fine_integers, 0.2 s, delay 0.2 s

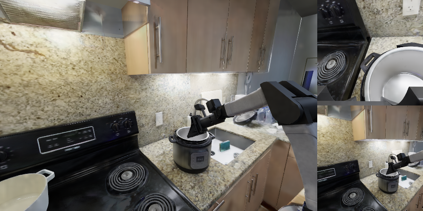R 514 -20 173, 71 49 -50, 39 -87 -29, 45. Camera 4 425 515, 87 -43 -24, -44 -90 -3
51405,-2008,17319,-23695,-3009,-12226,4518

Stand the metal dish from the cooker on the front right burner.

53547,224,15394,-22962,-2254,-11890,4510
